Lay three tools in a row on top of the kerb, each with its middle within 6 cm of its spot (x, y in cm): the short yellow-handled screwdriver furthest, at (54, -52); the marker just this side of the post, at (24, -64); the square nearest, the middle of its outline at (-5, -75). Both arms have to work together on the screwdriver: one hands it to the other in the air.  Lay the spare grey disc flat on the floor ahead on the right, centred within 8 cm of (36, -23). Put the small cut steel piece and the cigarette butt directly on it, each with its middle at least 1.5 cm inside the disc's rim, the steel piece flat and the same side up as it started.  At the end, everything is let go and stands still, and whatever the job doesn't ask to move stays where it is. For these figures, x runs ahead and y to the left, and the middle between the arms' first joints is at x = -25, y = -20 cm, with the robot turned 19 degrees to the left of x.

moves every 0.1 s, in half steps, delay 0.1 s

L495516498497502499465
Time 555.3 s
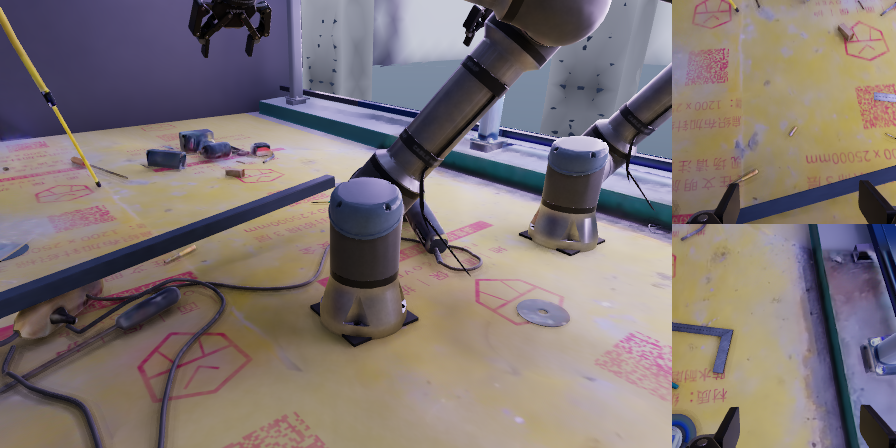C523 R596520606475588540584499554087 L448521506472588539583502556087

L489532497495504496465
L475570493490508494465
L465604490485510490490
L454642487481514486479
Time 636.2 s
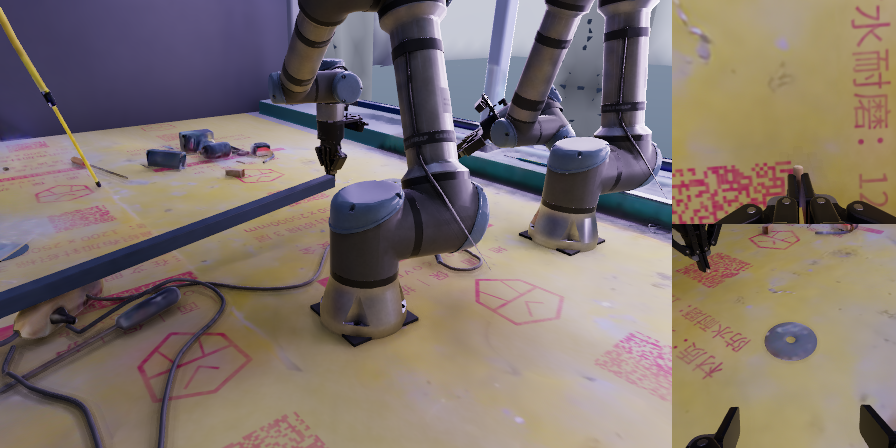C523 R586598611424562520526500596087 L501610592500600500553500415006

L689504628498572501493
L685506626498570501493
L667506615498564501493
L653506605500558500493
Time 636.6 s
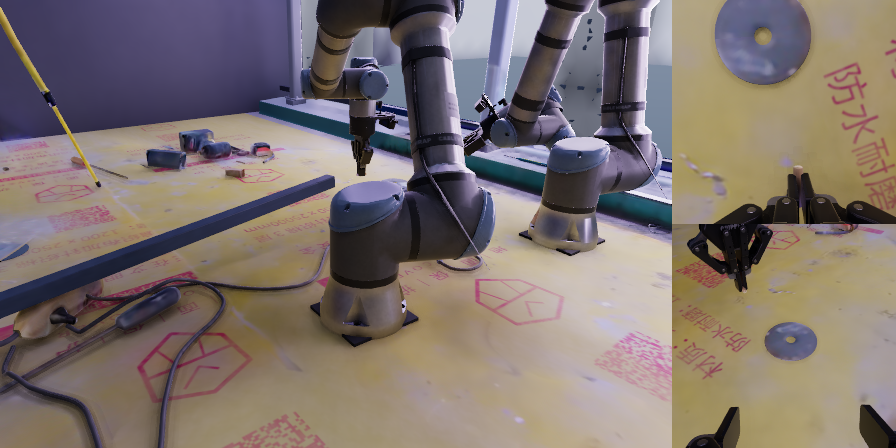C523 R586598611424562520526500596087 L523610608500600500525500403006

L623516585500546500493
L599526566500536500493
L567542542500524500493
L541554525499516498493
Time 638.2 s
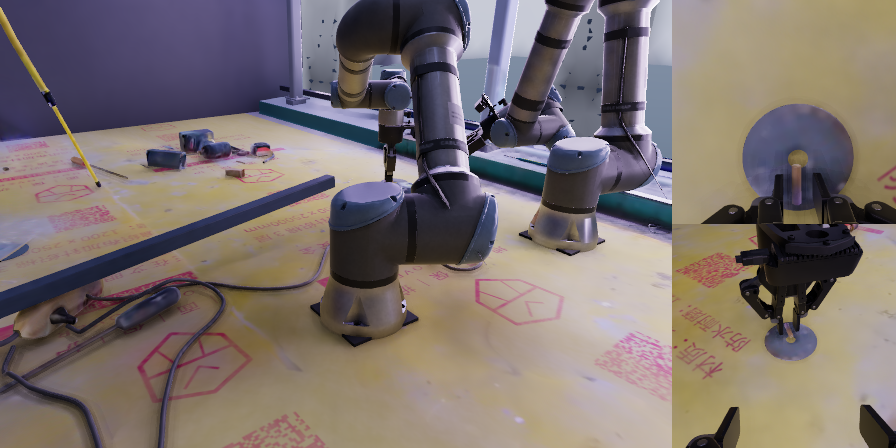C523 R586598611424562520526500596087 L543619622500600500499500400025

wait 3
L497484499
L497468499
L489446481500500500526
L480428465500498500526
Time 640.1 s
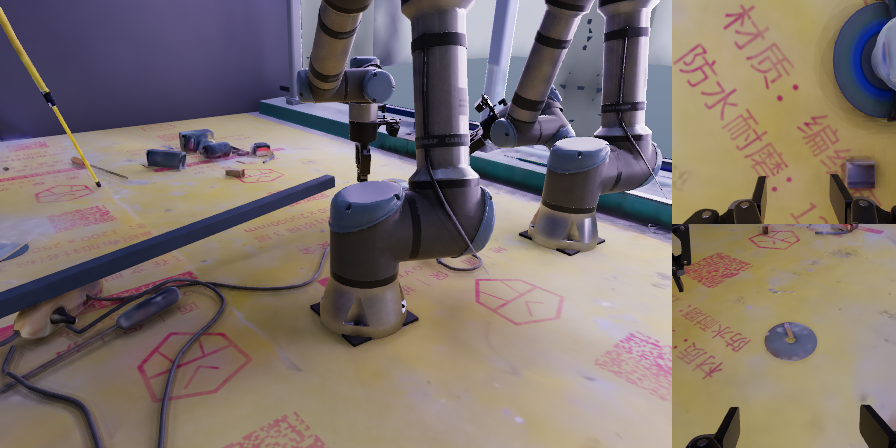C523 R586598611424562520526500596087 L519607573501600500507500400050

L455494408
L465496430
L477496455
L485498474
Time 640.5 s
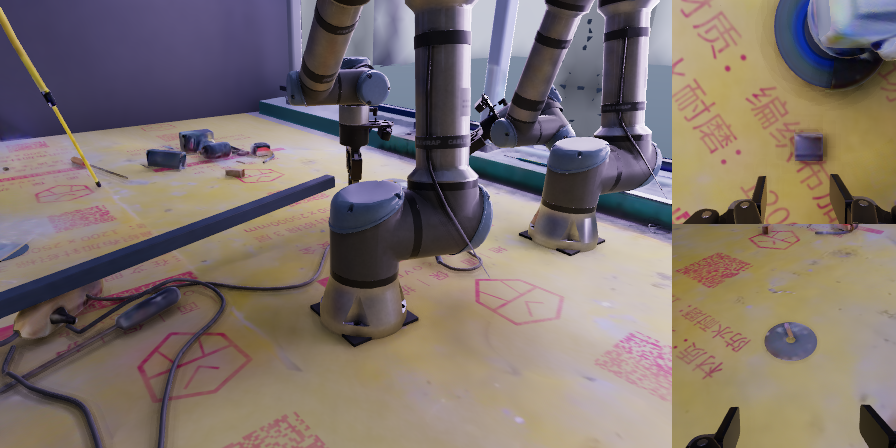C523 R586598611424562520526500596087 L513607561501600499508499400050

L492498486
L494498494
L496498497
hold
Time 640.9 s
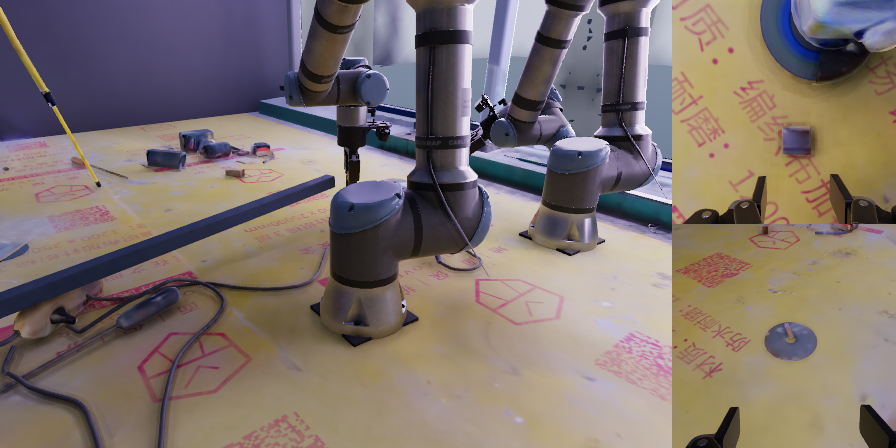C523 R586598611424562521526500596087 L512607558501600499508499400050

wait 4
L512510500
L522522499
L534544499500502500500
L543564499500504500500
L536570498
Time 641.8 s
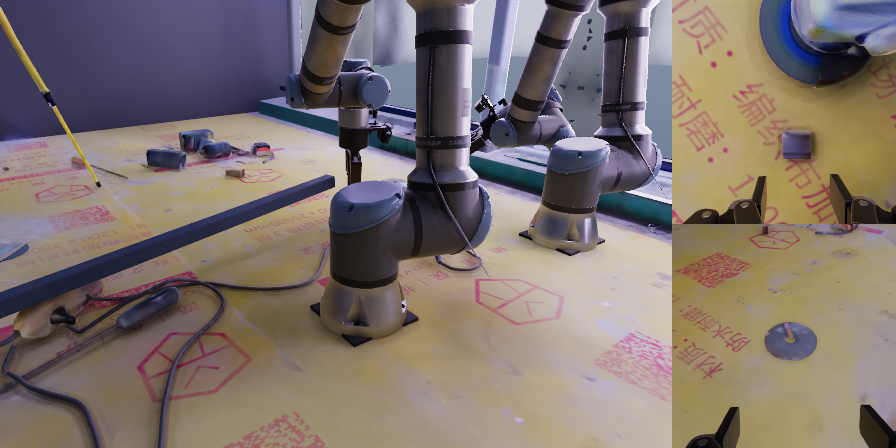C523 R586598611424562521526500596087 L513608558500600500508500400050

L527572499
L517560497
L511550499
L506536499
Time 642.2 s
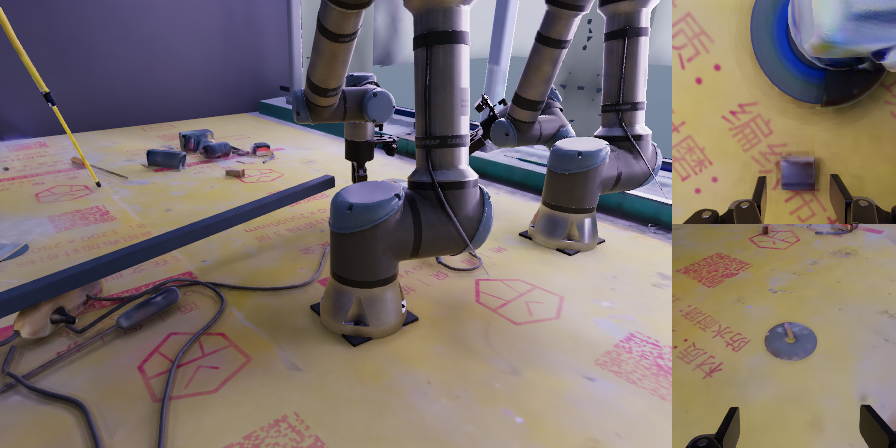C523 R586598611424562521526500596087 L517616558500600500507500400050

L503524498
L502516499
L502510499
L502506499500500500460
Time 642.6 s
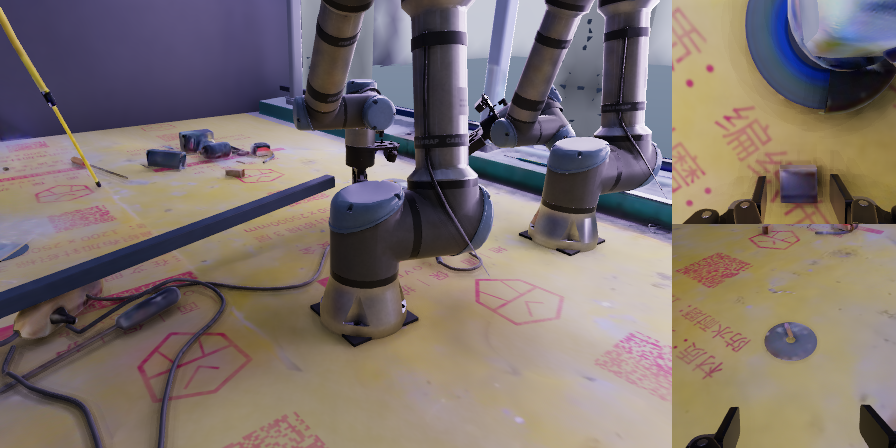C523 R586598611424562521526500596087 L517620558500600500506500400050

L502502499500500500460
L502500499500500500460
hold
L500500500500500500463
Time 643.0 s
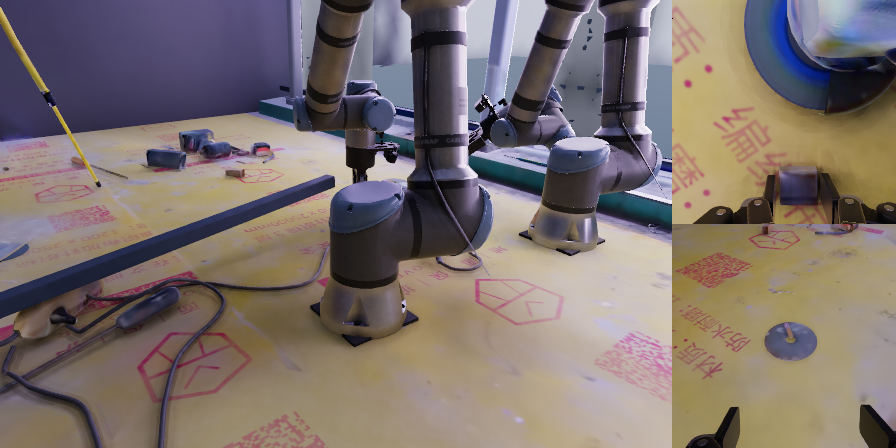C523 R586598611424562521526500596087 L517620558500600500506500400032

L500500500500500500472
L500500500500500500472
L501482502500500500472
L502464503
L514442524
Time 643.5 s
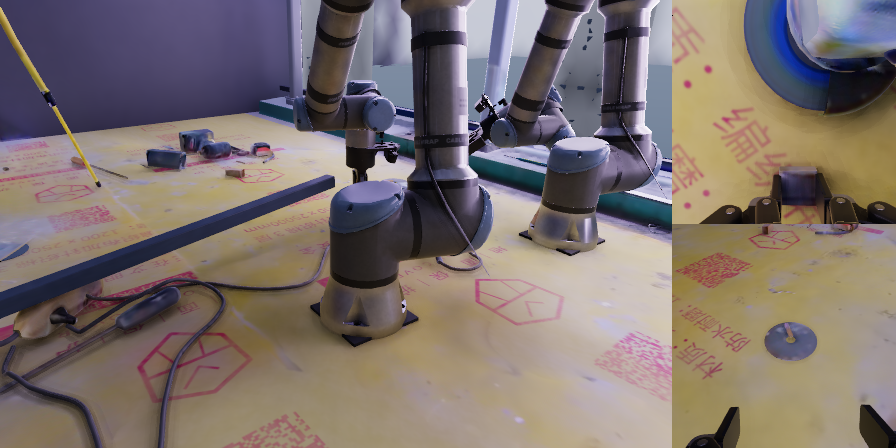C523 R586598611424562521526500596087 L517620558500600500506500400028

L522424547
L545436589500504500490
L565452624
L583470655500506500490
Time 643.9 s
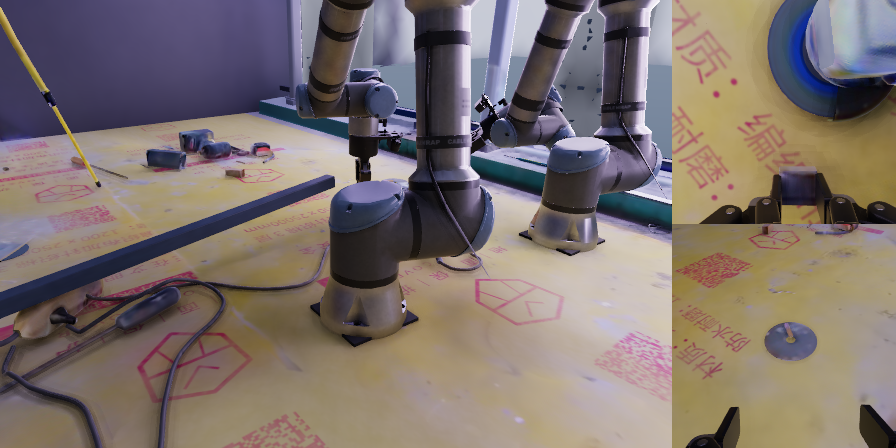C523 R586598611424562521526500596087 L519614561500600500506500400028

L594486676500506500490
L602494690500506500490
L608498696500506500490
L608500696500506500490
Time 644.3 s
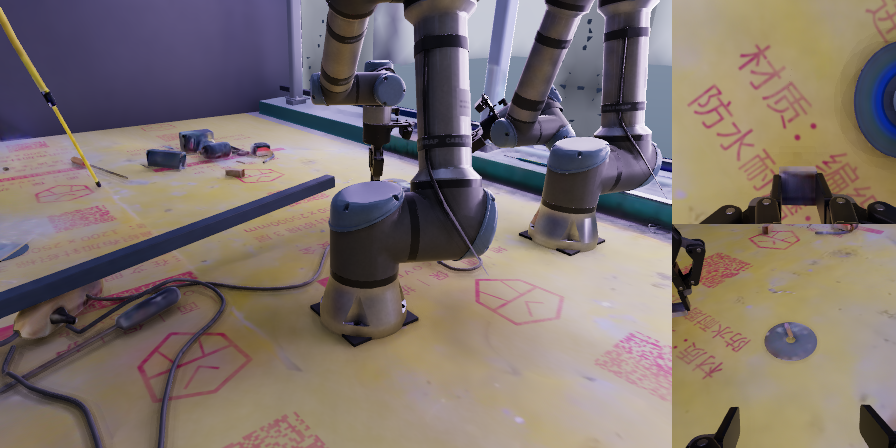C523 R586598611424562521526500596087 L529610580500600500504500400028

L607502695500506500490
L598502679
L591502662500506500490
L574514633
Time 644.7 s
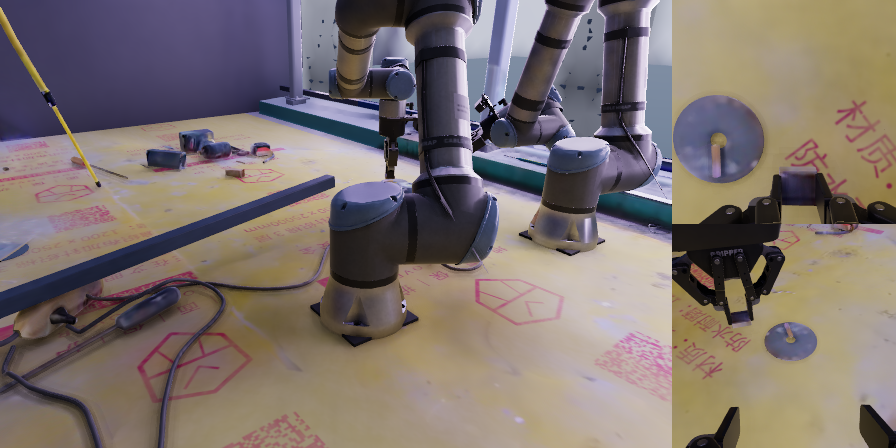C523 R586598611424562521526500596087 L542610603500600499501499400028

L560524606
L540538572
L524550544
L512548525
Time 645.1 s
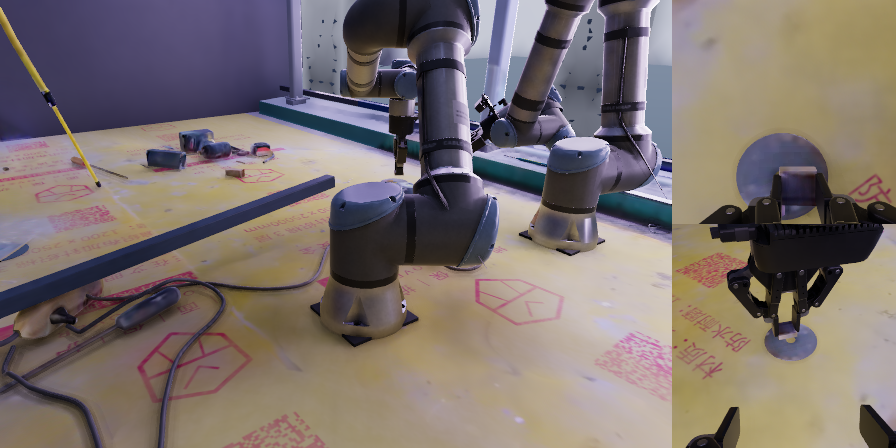C523 R586598611424562521526500596087 L550612619500600499500499400028

L505544513
L502532508
L500522504
L501514502502500499519
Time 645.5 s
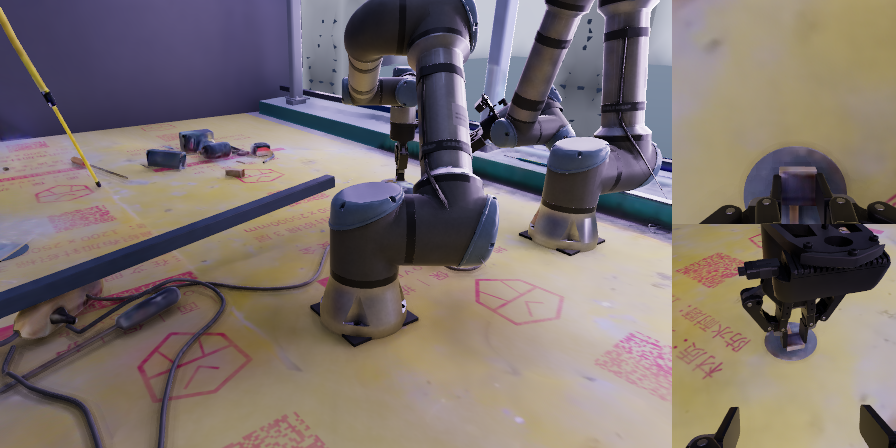C523 R586598611424562521526500596087 L552617621500600499499499400028

L500508500502500499519
L500504500500500500519
L500502500500500500519
L499500503500500500516
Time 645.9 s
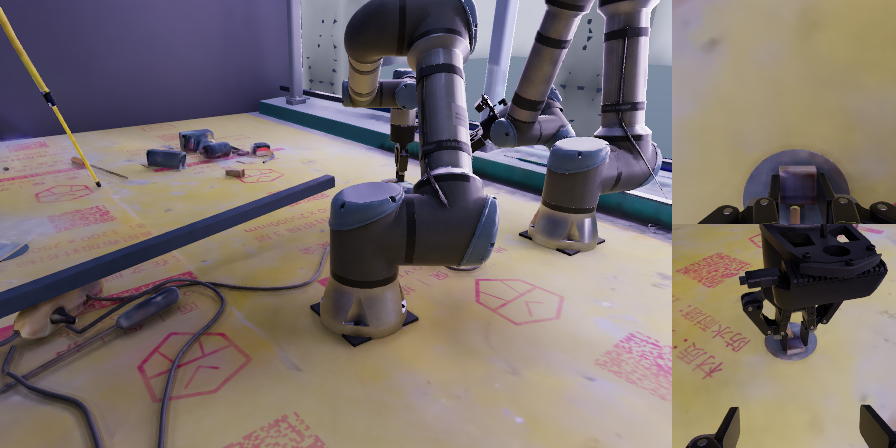C523 R586598611424562521526500596087 L552619622500600500499500400038

hold
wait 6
L499482498
L499462498
L499422498
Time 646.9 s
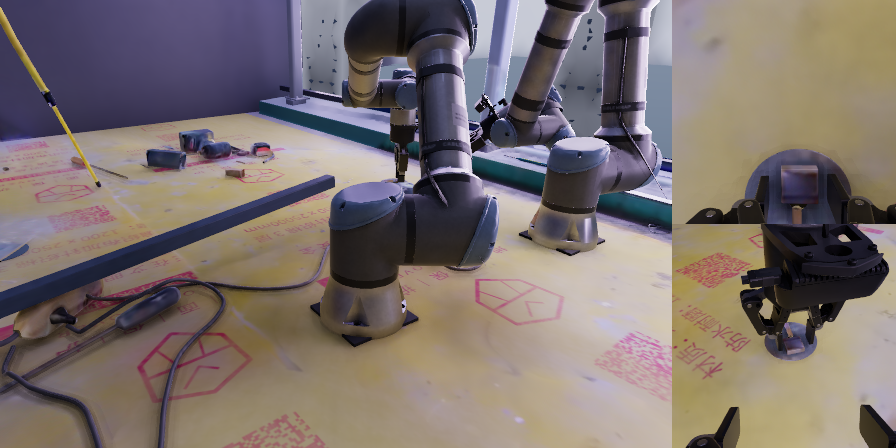C523 R586598611424562521526500596087 L552619622500600499499499400047

L500384500
L500368500
L500364500
L500384500
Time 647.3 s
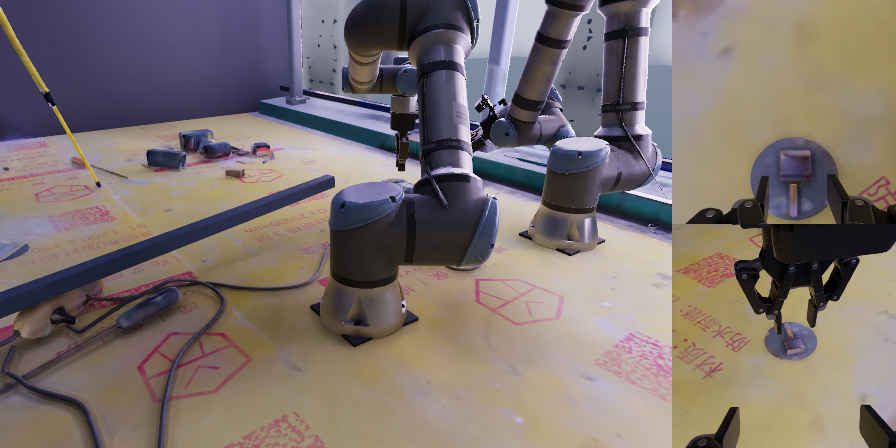C523 R586598611424562521526500596087 L552608622500600499499499400047

L500406500
L500436500
L500458500
L500474500
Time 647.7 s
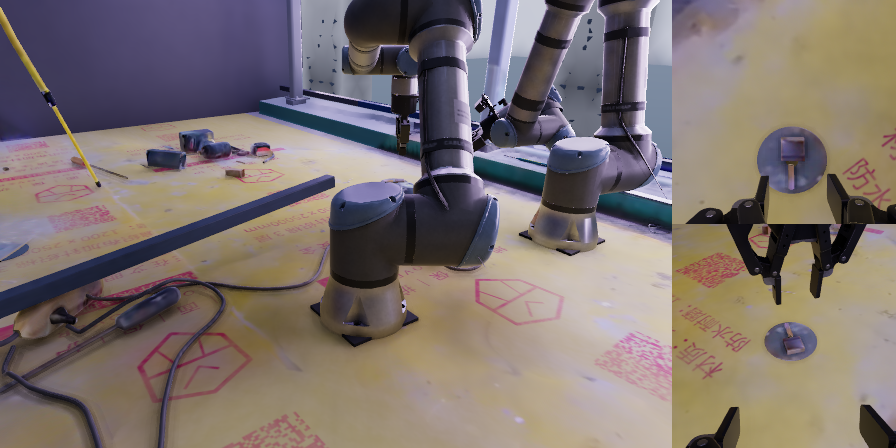C523 R586598611424562521526500596087 L552597622500600499499499400047

L500484500
L500490500
L500492500
L500494500
